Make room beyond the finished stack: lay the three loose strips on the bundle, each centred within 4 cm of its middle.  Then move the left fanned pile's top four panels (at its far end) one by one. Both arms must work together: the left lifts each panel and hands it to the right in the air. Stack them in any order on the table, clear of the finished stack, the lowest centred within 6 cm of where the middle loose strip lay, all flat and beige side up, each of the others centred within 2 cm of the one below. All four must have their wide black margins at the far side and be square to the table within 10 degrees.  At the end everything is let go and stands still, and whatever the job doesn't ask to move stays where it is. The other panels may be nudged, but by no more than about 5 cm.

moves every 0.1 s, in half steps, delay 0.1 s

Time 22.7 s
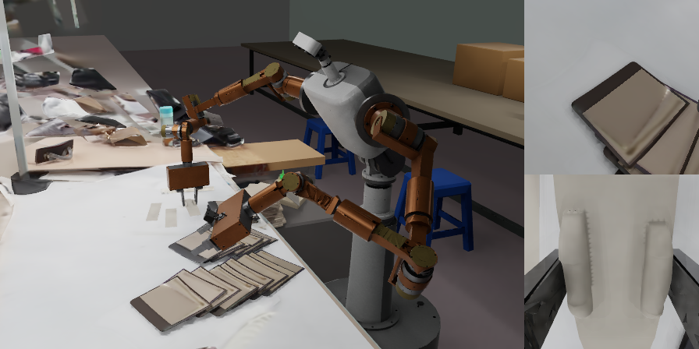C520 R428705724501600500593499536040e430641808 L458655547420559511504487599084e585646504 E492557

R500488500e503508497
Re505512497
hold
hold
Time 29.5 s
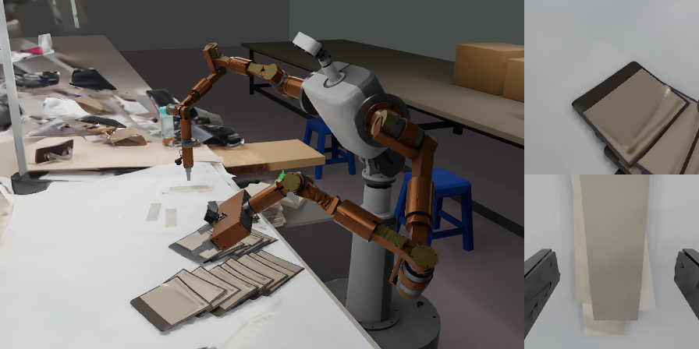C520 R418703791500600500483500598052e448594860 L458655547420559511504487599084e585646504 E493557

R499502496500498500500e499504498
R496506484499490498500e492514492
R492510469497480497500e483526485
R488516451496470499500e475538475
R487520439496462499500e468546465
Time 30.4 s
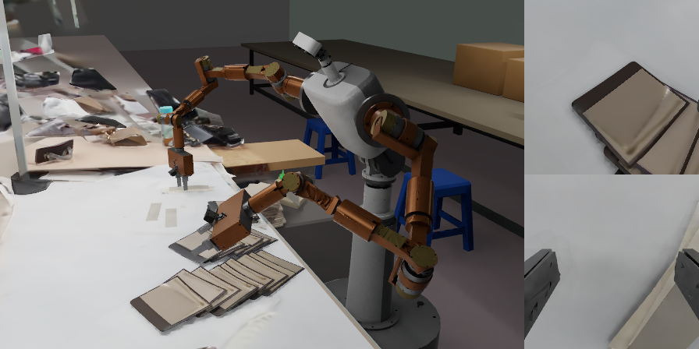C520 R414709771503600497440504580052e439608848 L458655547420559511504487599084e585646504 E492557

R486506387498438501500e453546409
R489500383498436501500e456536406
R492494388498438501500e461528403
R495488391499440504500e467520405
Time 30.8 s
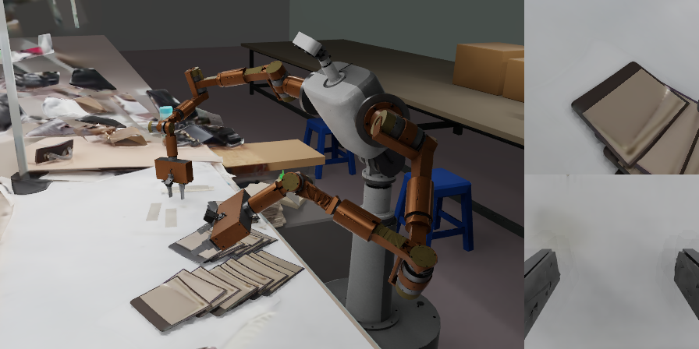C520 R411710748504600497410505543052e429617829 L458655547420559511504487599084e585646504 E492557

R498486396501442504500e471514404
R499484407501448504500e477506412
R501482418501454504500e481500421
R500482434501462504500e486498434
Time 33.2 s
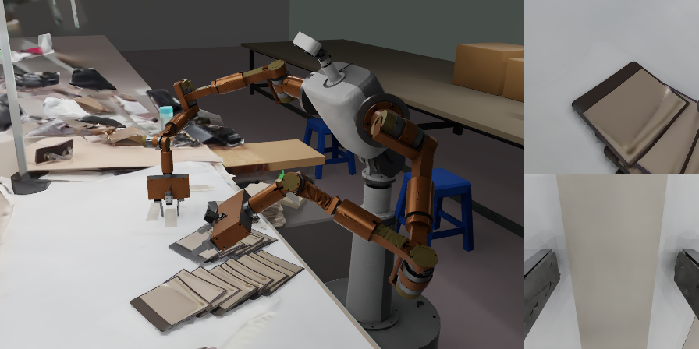C520 R410716719500600500401500484052e423624800 L458655547420559511504487599084e585646504 E492557

R500504500
hold
hold
hold
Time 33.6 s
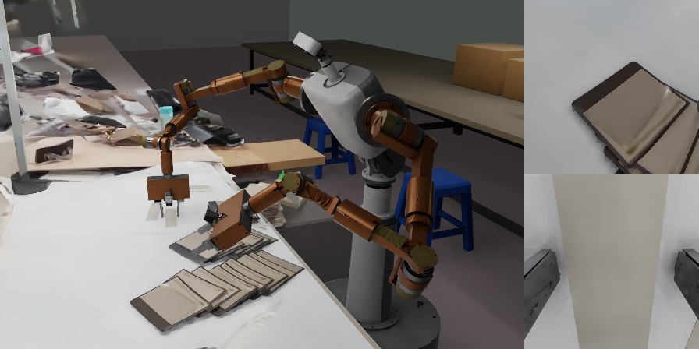C520 R410716719500600500401500484052e423625800 L458655547420559511504487599084e585646504 E492557

hold
R501504498
R500508500
R500504500500500500460
R500500500500500500460
R502500501500500500460
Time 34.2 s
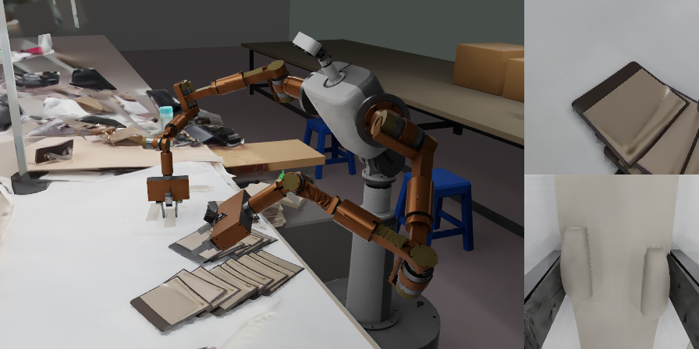C520 R410717719500600500401500484040e423625800 L458655547420559511504487599084e585646504 E492557

R500500500500500500460
R500500500500500500460
R500488500
R500476500
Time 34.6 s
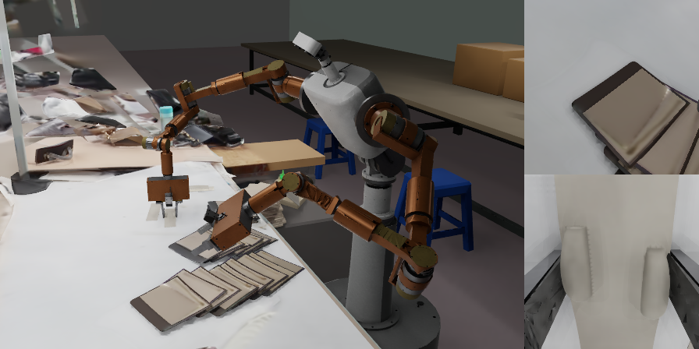C520 R410717719500600500401500484040e423625800 L458655547420559511504487599084e585646504 E492557

R500472500
R498472499
R500472500
R500480500
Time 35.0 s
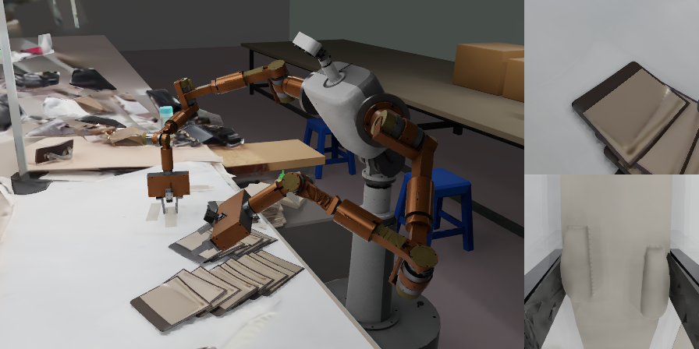C520 R410711719500600500401500484040e422622801 L458655547420559511504487599084e585646504 E492557

R500480500
R500476500
R501472498
R500470500
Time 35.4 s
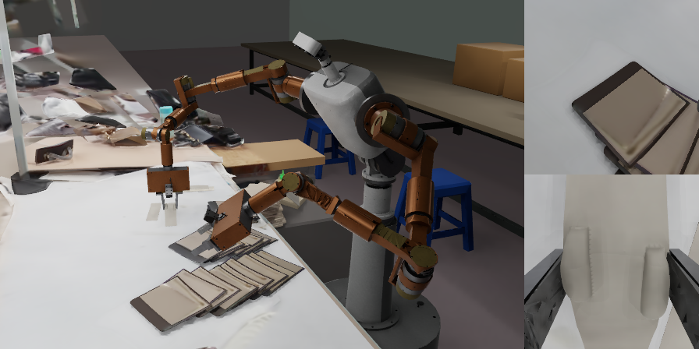C520 R410707719500600500401500484040e422620801 L458655547420559511504487599084e585646504 E492557

R498476499
R498488499
hold
hold
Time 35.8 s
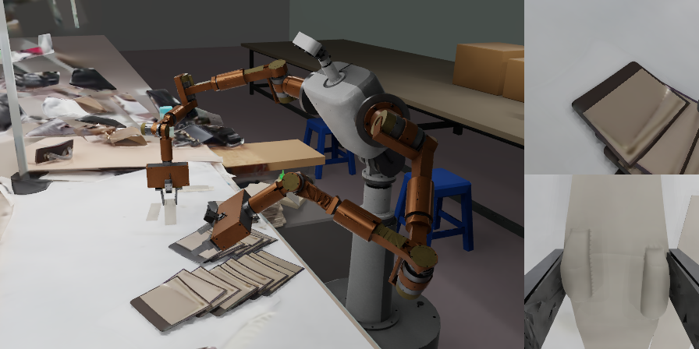C520 R410703719500600500401500484040e421619801 L458655547420559511504487599084e585646504 E492557

hold
R499502504500502500490e501500504
R497504518500510500490e502496517
R492508537500522500490e504492534
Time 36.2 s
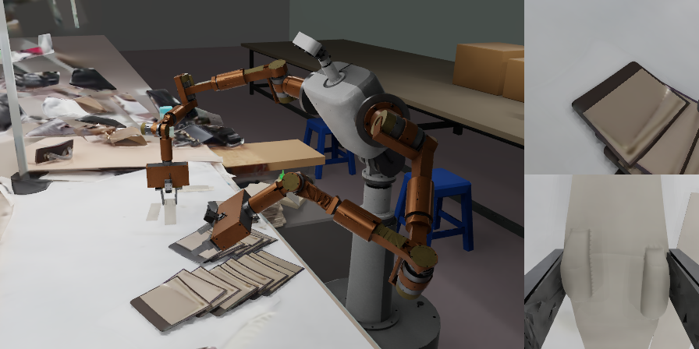C520 R410703720500600500401500486040e422618803 L458655547420559511504487599084e585646504 E492557

R488510555500532500490e506488549
R489512574500540500490e510484565
R491512584500546500490e516480574
R493514599500554500490e520474584
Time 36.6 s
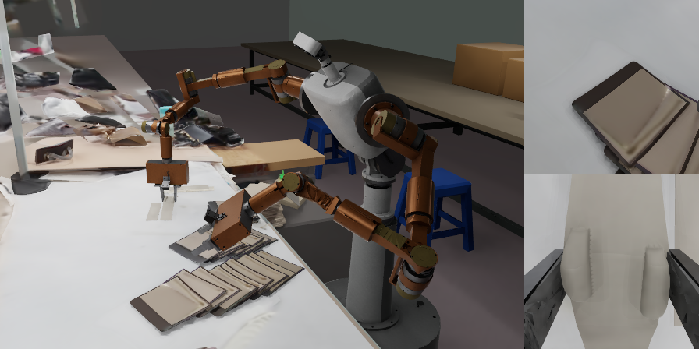C520 R408705732500600500401500512040e423615813 L458655547420559511504487599084e585646504 E492557

R497514607500558500490e526470589
R504510613502560501490e532466591
R510508614502562501490e537462590
R514506613500564500490e543460590
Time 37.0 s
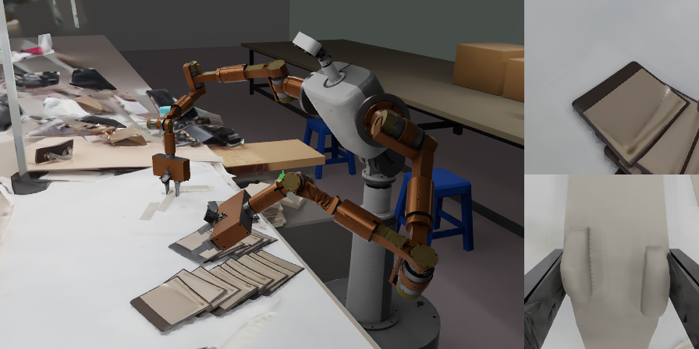C520 R408707754499600500416500554040e429609831 L458655547420559511504487599084e585646504 E492557

R519502610500564500490e546458586
R522498605500560500490e548456577
R527496596500556500490e548458568
R528496584500552500490e546462560
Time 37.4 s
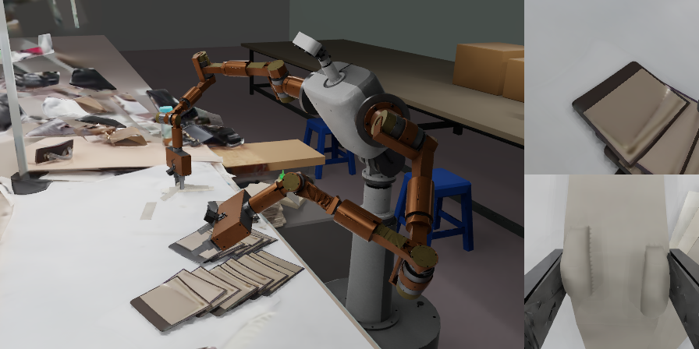C520 R412707776499600500449500586040e438600848 L458655547420559511504487599084e585646504 E492557

R525496571500544500490e541466548
R522494557501536498490e534470538
R519494540501528498490e526478527
R510498523500516500490e516486517
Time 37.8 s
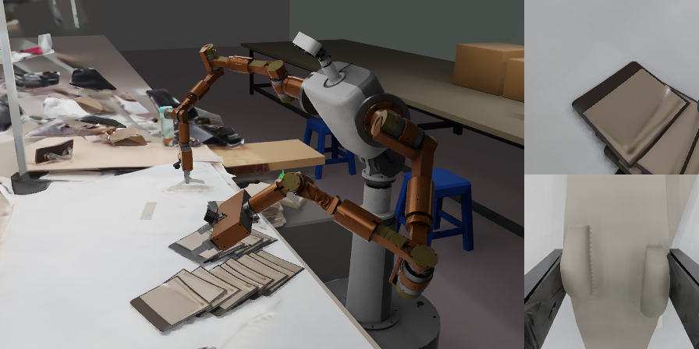C520 R417706790500600500478500598040e446594857 L458655547420559511504487599084e585646504 E492557

R504500509e507494506
hold
hold
hold
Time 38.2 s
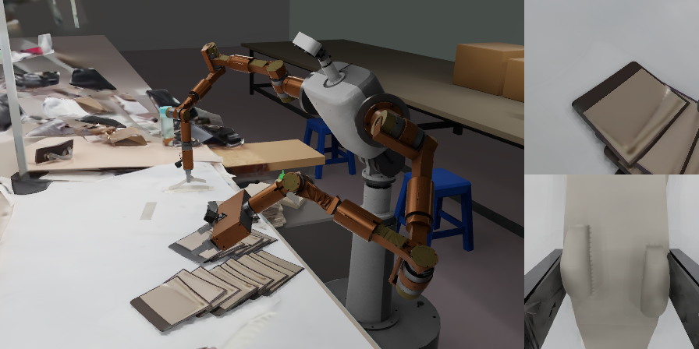C520 R418706792500600500483500598040e447592859 L458655547420559511504487599084e585646504 E492557

hold
R500512500
R500522500
R499522502
R500520500
R500518500
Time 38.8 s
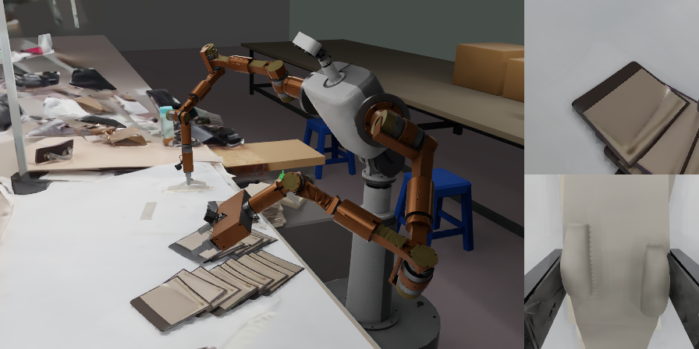C520 R418710792500600500483500599040e447593858 L458655547420559511504487599084e585646504 E492557

R500518500
R500514500
R500506500500500500514
R500500500500500500512
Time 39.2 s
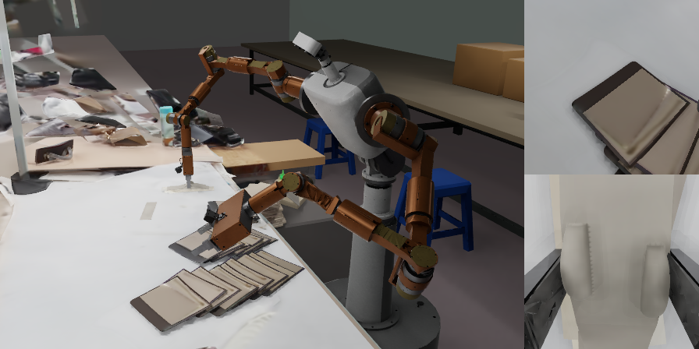C520 R418713792500600500483500599042e446594857 L458655547420559511504487599084e585646504 E492557

R500500500500500500508
hold
hold
hold
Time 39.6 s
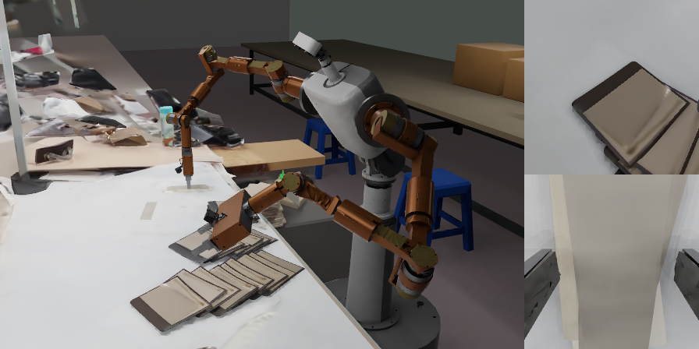C520 R418713792500600500483500599052e446594857 L458655547420559511504487599084e585646504 E492557

hold
R500488500
R500476500
R500478500
R500478500
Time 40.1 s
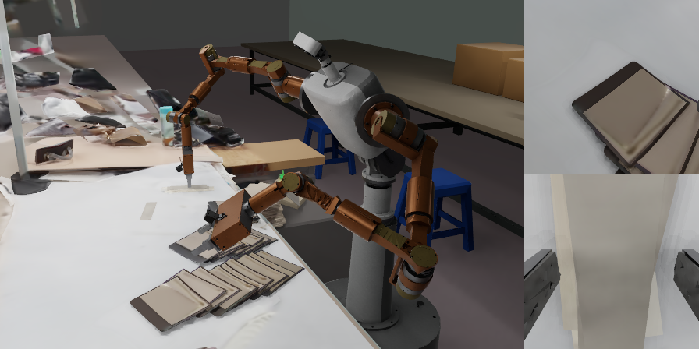C520 R419711792501600500483500599052e446594858 L458655547420559511504487599084e585646504 E492557

R500474500
R498480499
R498494499
hold
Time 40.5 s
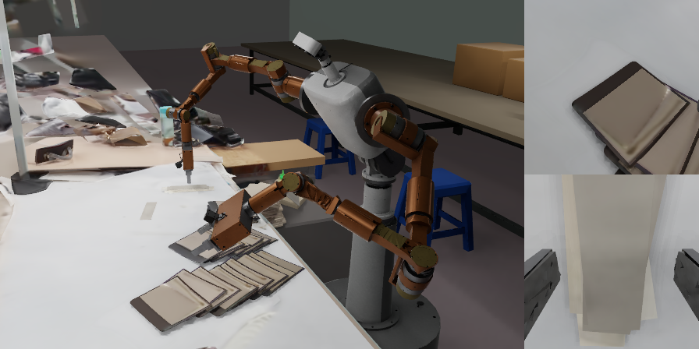C520 R418707792501600500483500599052e448592859 L458655547420559511504487599084e585646504 E492557

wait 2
R499500498500498500500e498500499
R492500492500492500500e493506494
R482502481499484502500e487512486
R474504473499476502500e479518478
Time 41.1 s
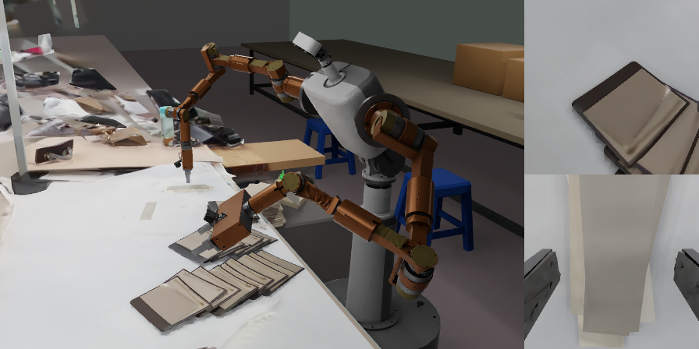C520 R417706791500600500479500598052e447593858 L458655547420559511504487599084e585646504 E492557

R466504462501468502500e473522470
R462504455501462502500e466526462
R458504446502458501500e465530458
R457502441502456501500e463532451
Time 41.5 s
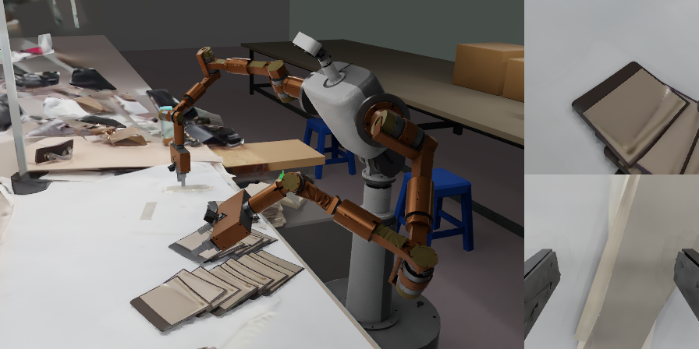C520 R410707783499600501455499589052e441598852 L458655547420559511504487599084e585646504 E492557

R457502433499452502500e464532447
R459500427499450502500e463532443
R461500426502450501500e465534437
R465498421502448501500e464534433
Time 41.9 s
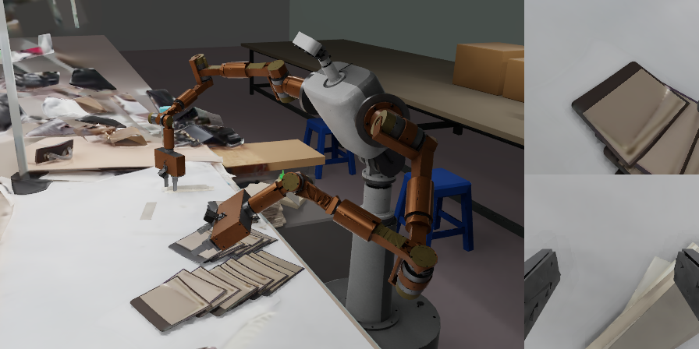C520 R401708769498600501426498567052e434604841 L458655547420559511504487599084e585646504 E492557

R469496420501448498500e468532432
R474494423501450498500e472528433
R479494422501452498500e474526433
R484494428501456498500e479524437
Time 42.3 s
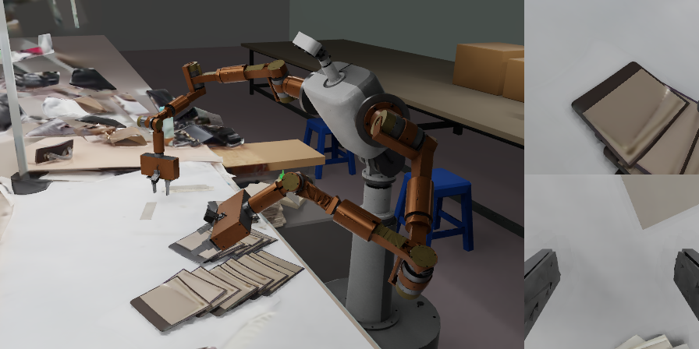C520 R394707753498600500406498534052e427611827 L458655547420559511504487599084e585646504 E492557

R489494431500460498500e483522440
R493494440501464498500e487516447
R497494448501468498500e489514454
R498496458501476498500e493512463
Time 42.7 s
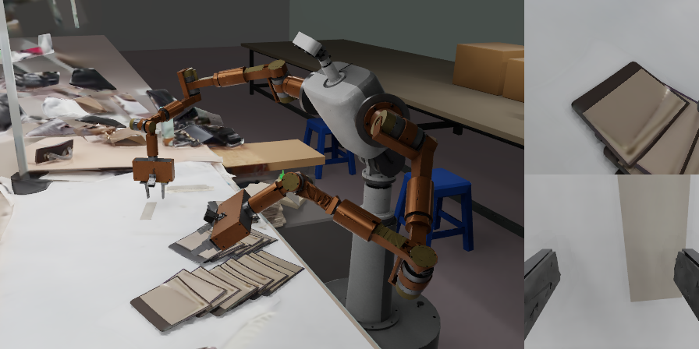C520 R392706739500600500400500504052e424615816 L458655547420559511504487599084e585646504 E492557

R497498470501482498500e494508474
R500498484500490500500e498502485
R500498492e499500496
hold
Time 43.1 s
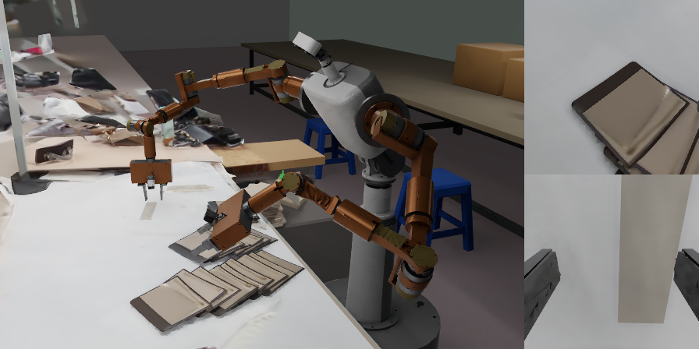C520 R392705734500600500400500494052e423617810 L458655547420559511504487599084e585646504 E492557

hold
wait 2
R487520501e500510494
R463556501500502500500e501528480
R460564502e502532476
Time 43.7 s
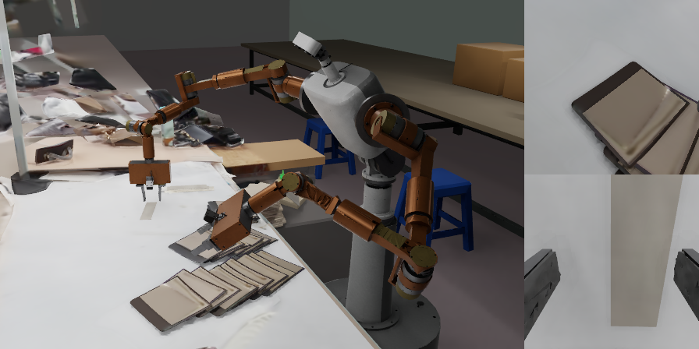C520 R389707734500600500400500494052e423618809 L458655547420559511504487599084e585646504 E492557

R483534504e501516488
R498508501
hold
hold
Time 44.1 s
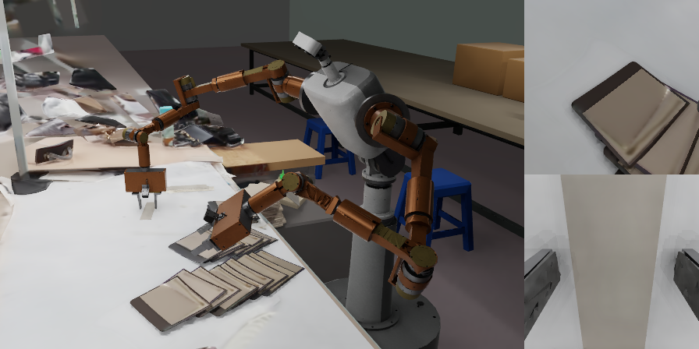C520 R385714735500600501400500495052e423621807 L458655547420559511504487599084e585646504 E492557

hold
R502504501
R502506501
R500508500
R500508500
R502508501
R502508501
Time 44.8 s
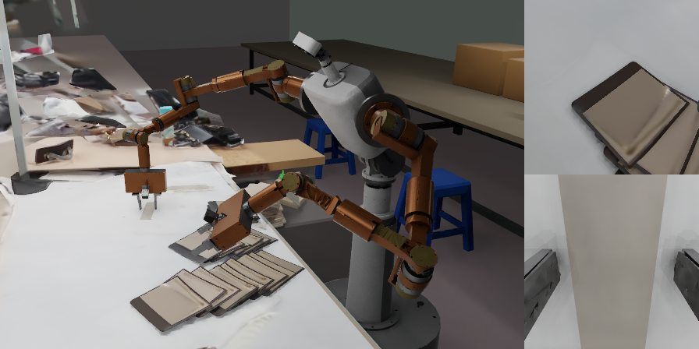C520 R385715734500600500400500494052e423622806 L458655547420559511504487599084e585646504 E492557

R500506500
hold
hold
hold
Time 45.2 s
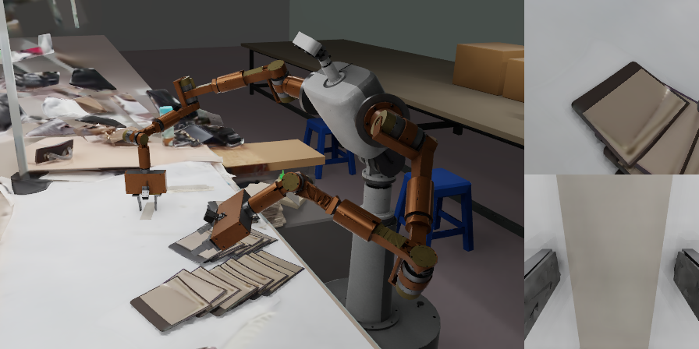C520 R385716734500600500400500494052e423622806 L458655547420559511504487599084e585646504 E492557

hold
R500504500
R500506500
R500504500500500500460
R500502500500500500460
R500500500500500500460
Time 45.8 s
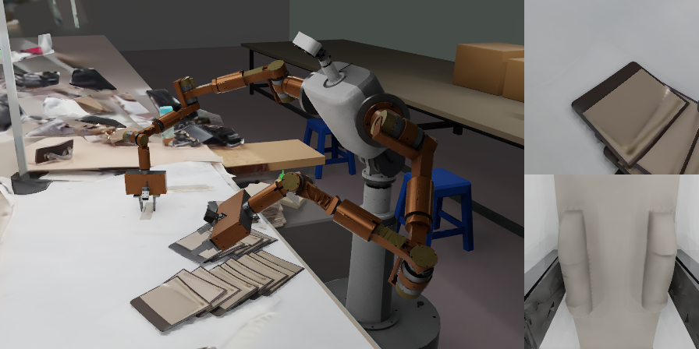C520 R385717734500600500400500494041e423623806 L458655547420559511504487599084e585646504 E492557

R500500500500500500460
R500500500500500500460
R500488500
R500476500
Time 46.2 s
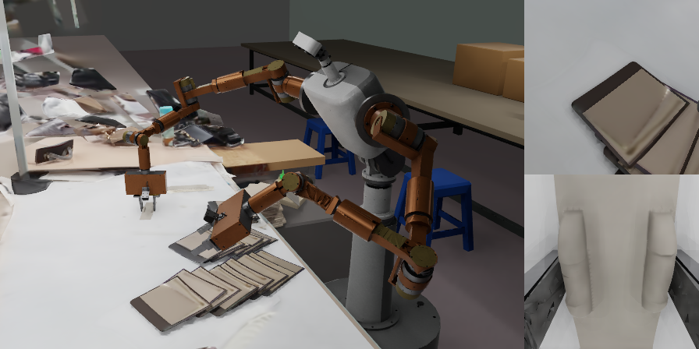C520 R386717734500600500400500494041e423622806 L458655547420559511504487599084e585646504 E492557

R500472500
R498470499
R500472500
R500480500
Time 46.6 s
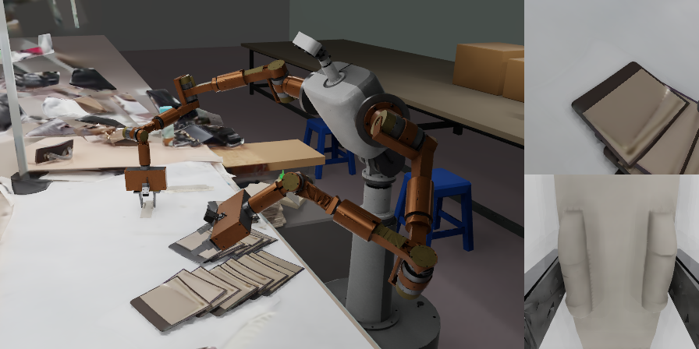C520 R386712734500600501400500494041e423620807 L458655547420559511504487599084e585646504 E492557

R500480500
R500474500
R498472499
R500472500
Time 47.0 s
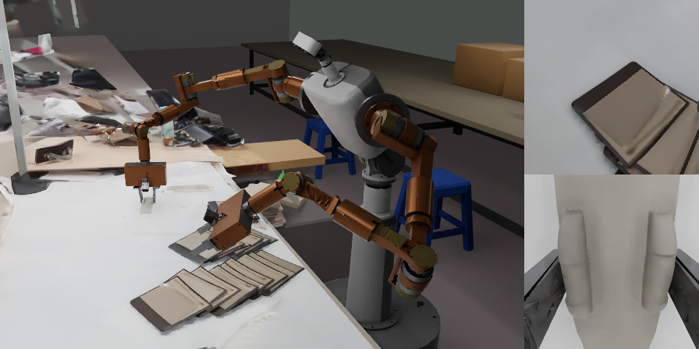C520 R386707734500600501400500494041e422618808 L458655547420559511504487599084e585646504 E492557

R501474498
R498486499
hold
hold
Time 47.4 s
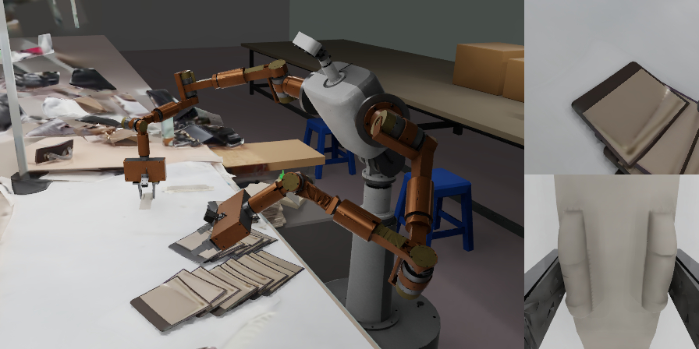C520 R386703734500600500400500494041e422616808 L458655547420559511504487599084e585646504 E492557

hold
R501500502500502500490e501500504
R501502513500508500490e503498513
R502504525499516502490e504494524
R505506536499524502490e507490535
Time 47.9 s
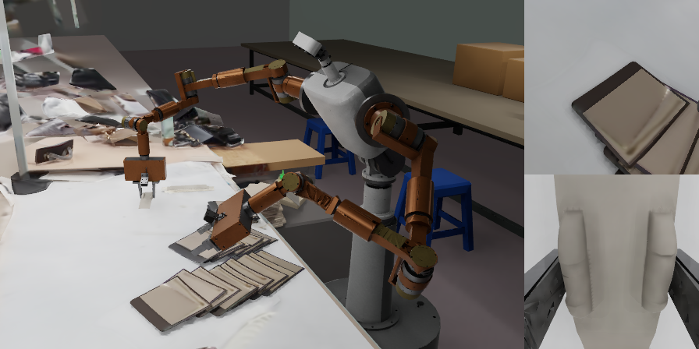C520 R385703735499600500400499498041e422616810 L458655547420559511504487599084e585646504 E492557

R506508547499528502490e510488542
R510508558501534502490e514486551
R514508566501540502490e516484558
R519508571499544502490e520480565
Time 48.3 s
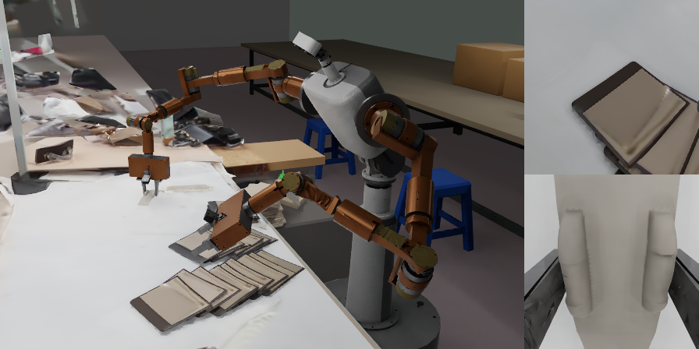C520 R387704745498600500402498522041e425613820 L458655547420559511504487599084e585646504 E492557

R524508574499546502490e524476568
R529508578499548502490e528472569
R535506579499550502490e531470570
R541506581498550501490e535468571
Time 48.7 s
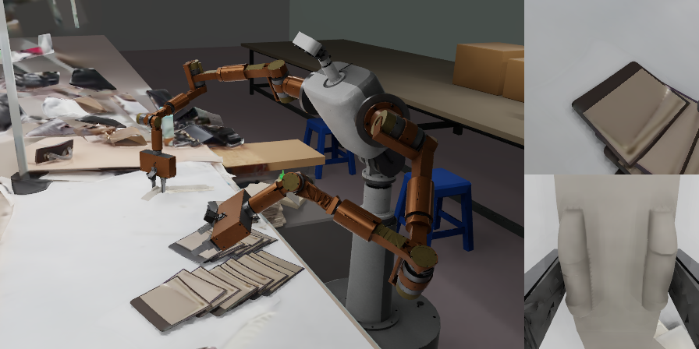C520 R394706763496600501419497559041e431607835 L458655547420559511504487599084e585646504 E492557

R546504578498550499490e536468567
R551502575499550498490e538468561
R552500569499548498490e539466558
R552500563499546498490e536468551
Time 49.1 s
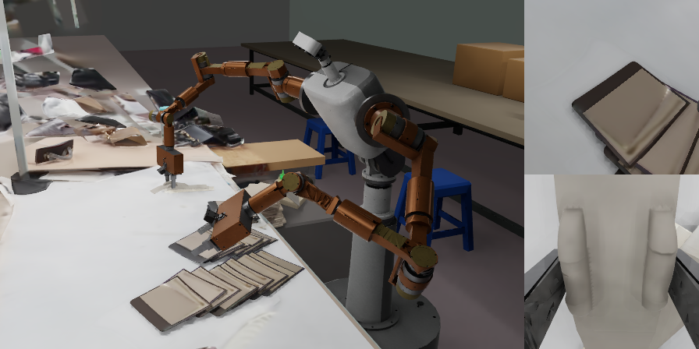C520 R403706776497600500443498582041e437601847 L458655547420559511504487599084e585646504 E492557

R551498557499544498490e536470544
R547498549501538498490e534472538
R543498540501532498490e529476532
R537496532499526498490e525480525
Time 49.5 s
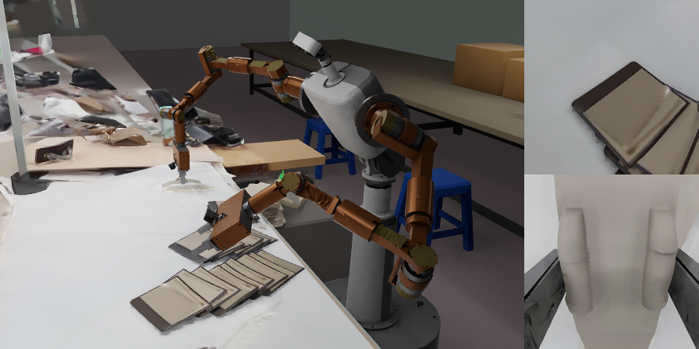C520 R413706787499600500471500596041e444595856 L458655547420559511504487599084e585646504 E492557

R527496524499518498490e520484520
R513498512500510500490e510492509
R505500503e503498503
hold
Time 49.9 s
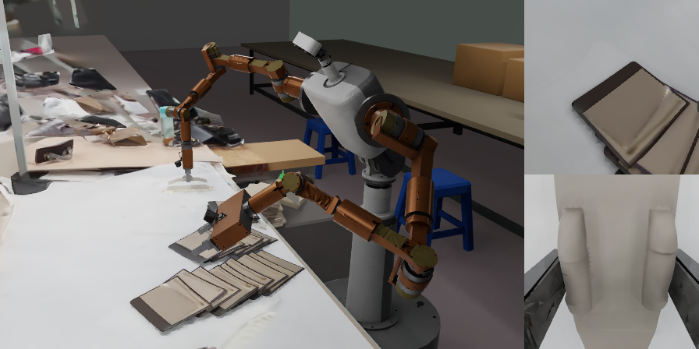C520 R418706792500600500482500598041e448592859 L458655547420559511504487599084e585646504 E492557

hold
hold
hold
R502512501 L500502500500500500491
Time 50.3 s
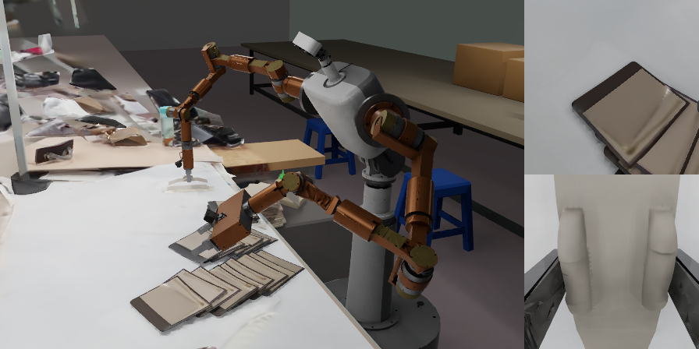C520 R418706792500600500482500598041e448592859 L458655547420559511504487599084e585646504 E492557

R500524500 L501502498500500500491
R500522500
R502522501 L500502500500500500488
R502526501 L498502499500500500488
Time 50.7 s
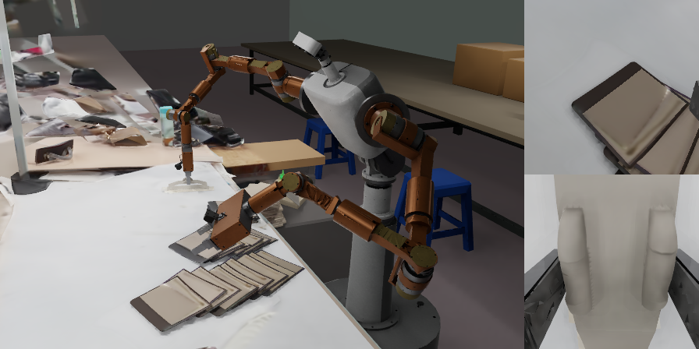C520 R418709792500600500483500598041e447593858 L458655547420559511504487599073e585646504 E492557

R502520501 L498502499500500500495
R500508500501500498514 L500500500500500500489
R499502502500500500511 L500502500500500500489
R500492500500500500507 L500502500500500500485
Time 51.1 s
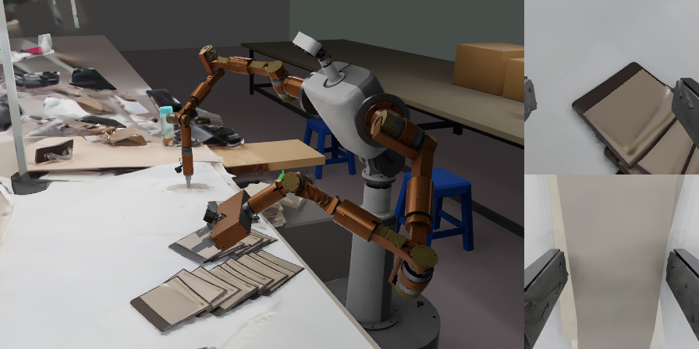C520 R418712792500600500483500598050e446594858 L458655547420559511504487599059e585646504 E492557

R500484500 L500502500500500500488
R500482500
R500482500
R500484500
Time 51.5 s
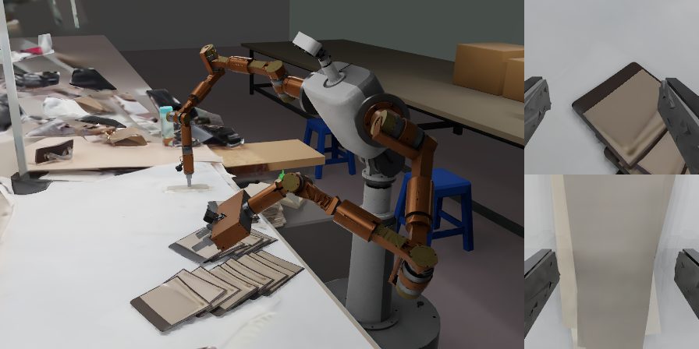C520 R419710792501600500483500598053e447594858 L458655547420559511504487599047e585646504 E492557

R500486500
R500488500
R500492500 Le497510505
R500494500 L500502500500500500489e497510505
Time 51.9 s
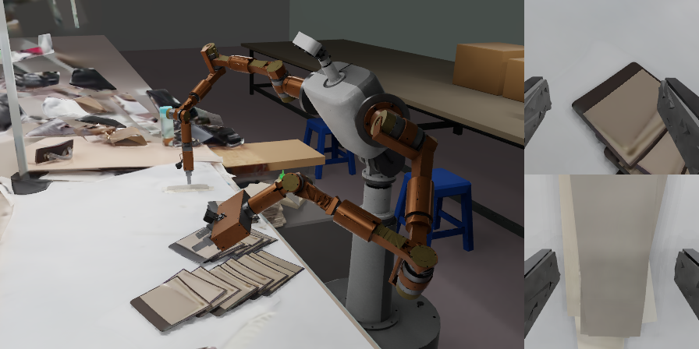C520 R419708792501600500483500598052e448593859 L458655547420559511504487599047e585646504 E492557

R500492500 L500502500500500500489
R501490498
R500492500
R500492500
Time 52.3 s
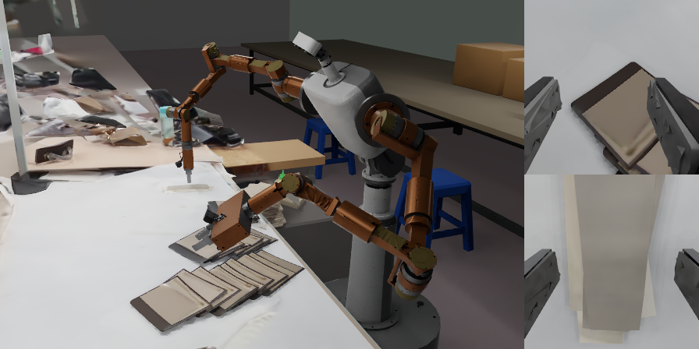C520 R419706792501600500483500598052e448592859 L458656547420559511504487599037e585647504 E492557

R500492500
R500492500
R500490500
R500490500
